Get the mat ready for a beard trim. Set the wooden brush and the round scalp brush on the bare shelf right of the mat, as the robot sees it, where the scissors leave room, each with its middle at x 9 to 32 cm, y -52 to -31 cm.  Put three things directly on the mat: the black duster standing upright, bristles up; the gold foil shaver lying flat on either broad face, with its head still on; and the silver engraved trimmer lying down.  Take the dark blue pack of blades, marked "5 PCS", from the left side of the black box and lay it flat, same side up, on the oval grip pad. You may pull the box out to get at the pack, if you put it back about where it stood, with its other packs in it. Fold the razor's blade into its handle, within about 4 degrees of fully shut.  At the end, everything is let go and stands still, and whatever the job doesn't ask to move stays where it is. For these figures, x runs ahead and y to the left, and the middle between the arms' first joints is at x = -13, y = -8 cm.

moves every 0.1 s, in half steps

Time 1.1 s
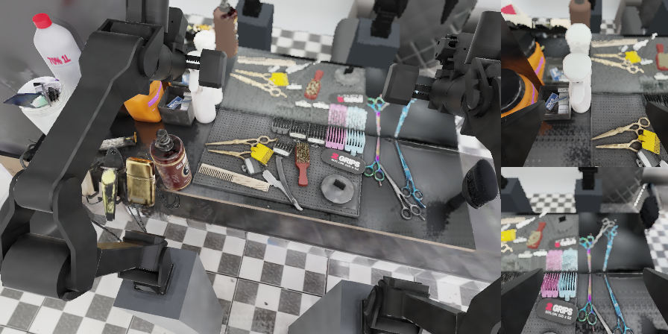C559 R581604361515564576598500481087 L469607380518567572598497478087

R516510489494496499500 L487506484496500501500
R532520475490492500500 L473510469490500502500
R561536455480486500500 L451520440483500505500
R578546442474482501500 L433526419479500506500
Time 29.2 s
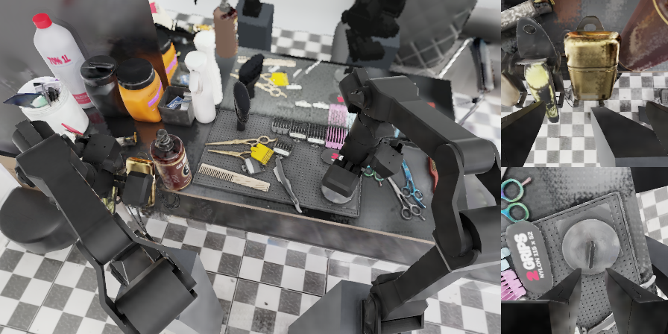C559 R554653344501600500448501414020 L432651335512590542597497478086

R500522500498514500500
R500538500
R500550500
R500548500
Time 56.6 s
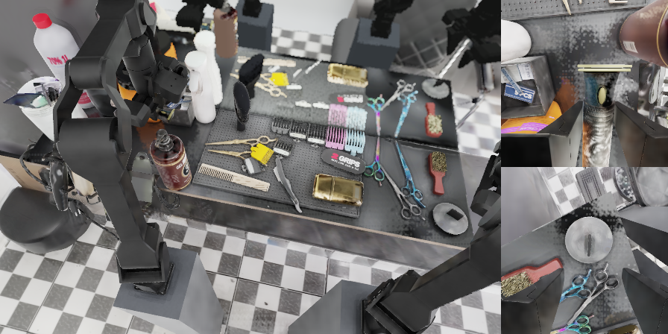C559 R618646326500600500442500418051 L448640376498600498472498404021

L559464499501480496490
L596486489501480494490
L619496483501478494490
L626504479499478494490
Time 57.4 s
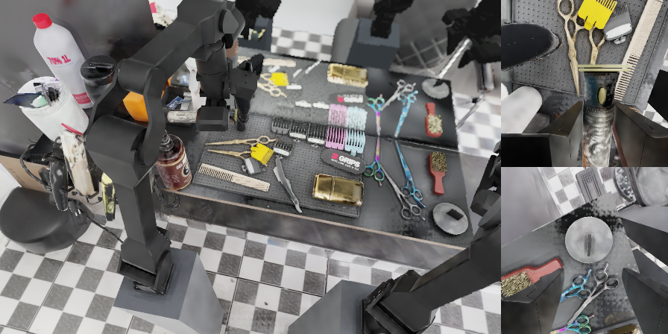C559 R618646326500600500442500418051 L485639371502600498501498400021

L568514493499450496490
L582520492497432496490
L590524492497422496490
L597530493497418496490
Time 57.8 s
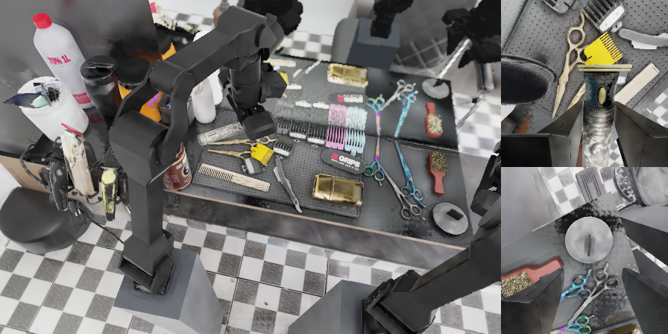C559 R618646326500600500442500418051 L499643370503600498540497408021

L595532494497418496490
L595532494497420496490
L595530494497420496490
L590530492495420497490
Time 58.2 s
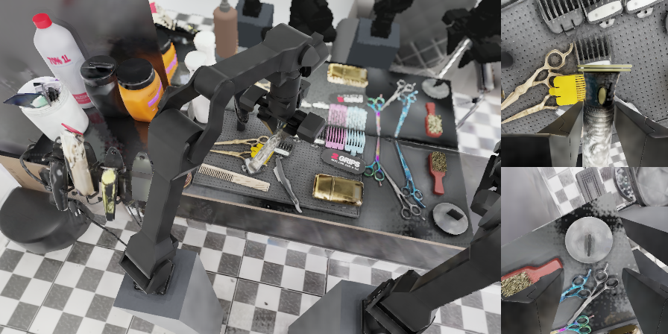C559 R618646326500600500442500418051 L519651368503600499587497450021

L586530493495424497490
L562526496498440498490
L542522496498454498490
L532528498500476500490
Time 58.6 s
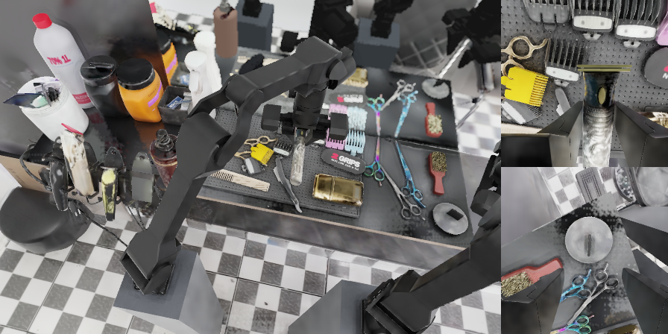C559 R618646326500600500442500418051 L531656366502600499599498487021

L532536498500492500490
L528546498
L520552498
L510544500
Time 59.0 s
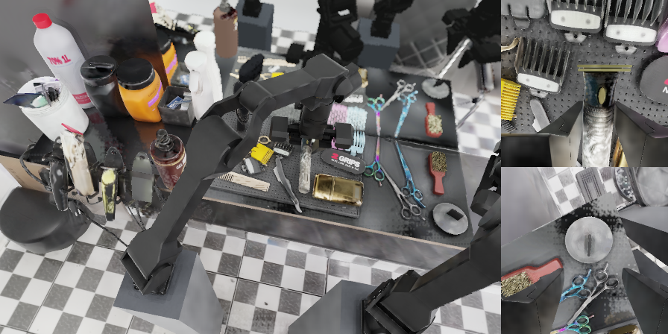C559 R618646326500600500442500418051 L535666366502600499599498488021

L506532501
L504524501
L502524500
L500516500
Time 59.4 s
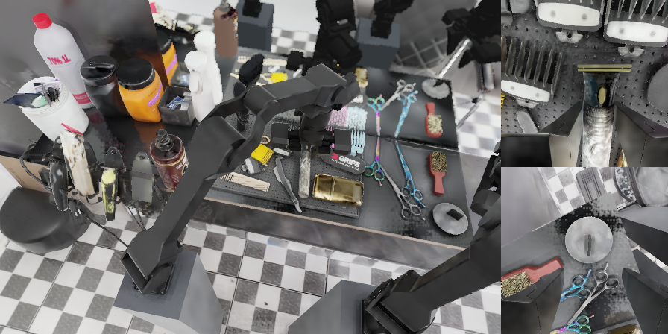C559 R618646326500600500442500418051 L535671366502600499599498488021

L500506500
L500500500500498500518
L500500500500498500518
L500500500500500500516
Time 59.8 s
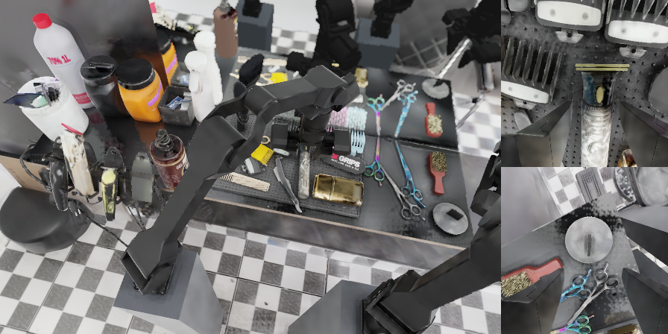C559 R618646326500600500442500418051 L536671366502600499599498489040

hold
hold
hold
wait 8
L500478498
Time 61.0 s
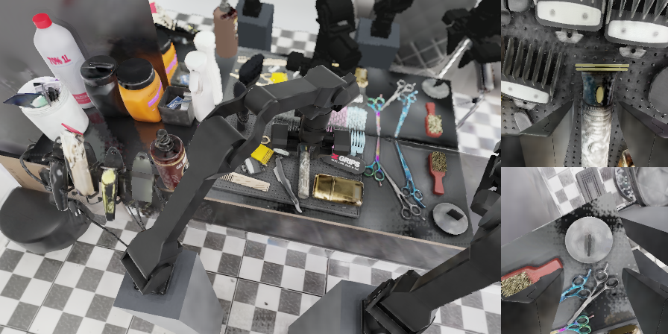C559 R618646326500600500442500418051 L536670366502600500599498489037

L500456498
L492440500
L482440500
L460448502502522502500
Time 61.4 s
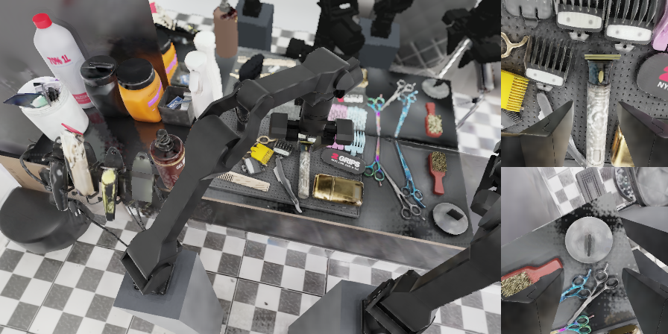C559 R618646326500600500442500418051 L533659366502600500599498487037

L442454505507542503500
L408452508509564504500
L382448509511572504500
L363444511511580506500
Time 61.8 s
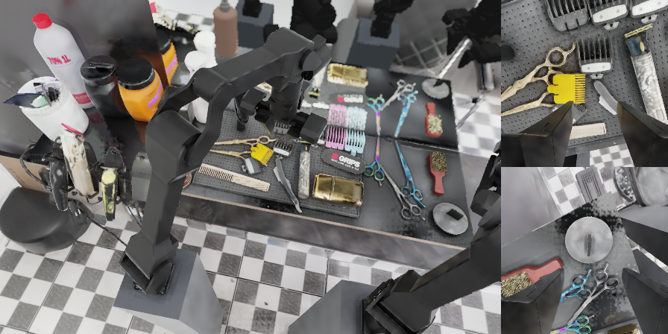C559 R618646326500600500442500418051 L514648368503600503584500446037

L362444513511582506500
L360452513509582506500
L356460516508584509500
L353472519502580512500
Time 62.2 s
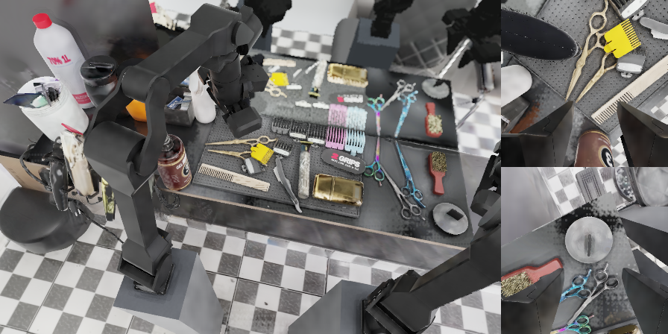C559 R618646326500600500442500418051 L486639372504600506540504409037

L349482522499576515500
L354490525496570513500
L360494526496566513500
L394504521496554511500
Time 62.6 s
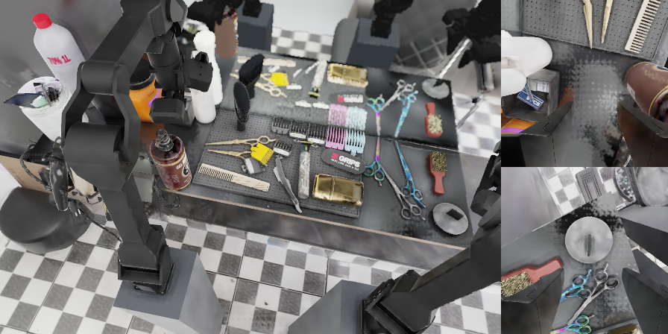C559 R618646326500600500442500418051 L461637376501600503498503400037

L422510519496544509500
L449530520496524501530
L462546522499510494530
L478550521498502492535
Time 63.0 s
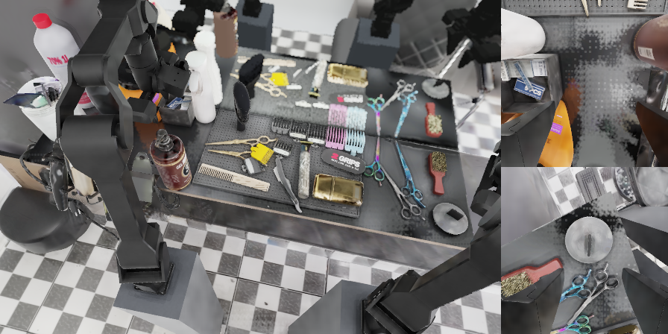C559 R618646326500600500442500418051 L448643381502600501479501402073

L487546519499502494516
L494526509499502496508
L496512503
hold
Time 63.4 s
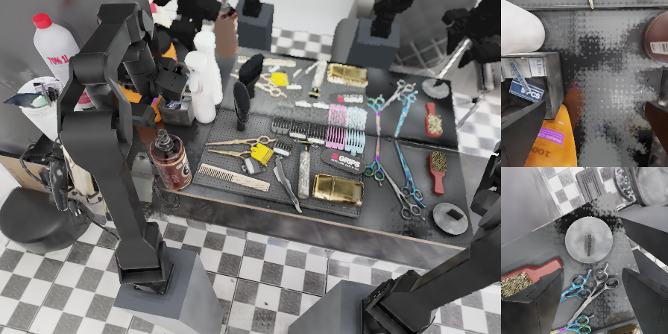C559 R618646326500600500442500418051 L447648382504600501478502402086

hold
hold
hold
L504516509
L508532519498498498500
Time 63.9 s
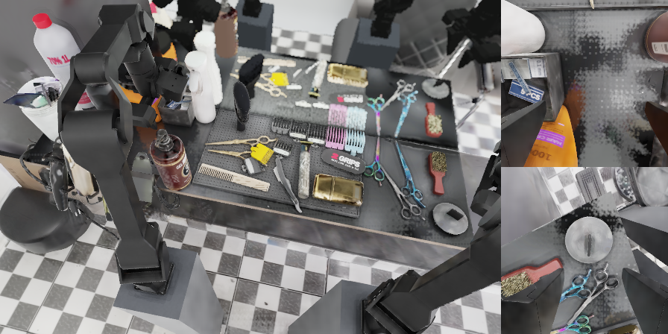C559 R618646326500600500442500418051 L447650383504600500478501403086

L508542519
L505542515498498498500
L502540508
L501536504
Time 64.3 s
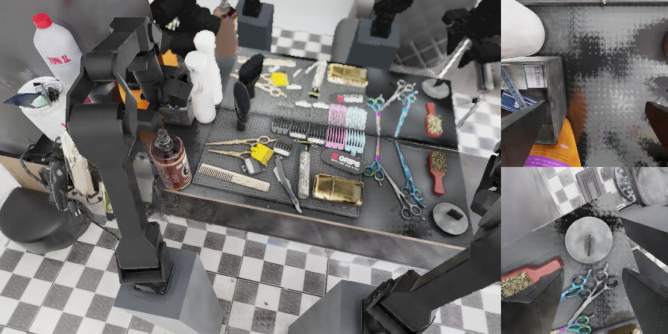C559 R618646326500600500442500418051 L448658385505600499479500402086

L498520492492500500495
L497504482484500499495
L495496476482500503491
L495496474485500507491
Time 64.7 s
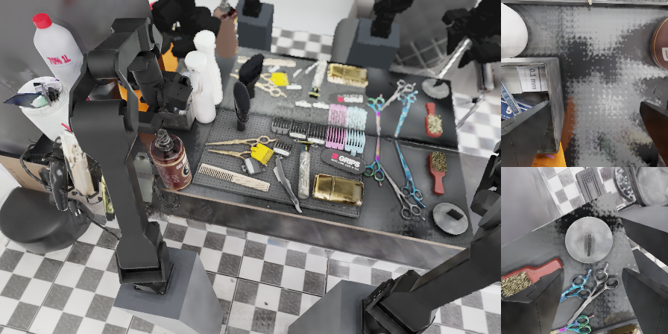C559 R618646326500600500442500418051 L448659382504599490479491403072

L495500476489500506491
L495502476491498504491
L495504476492500502491
L495502474494500501491
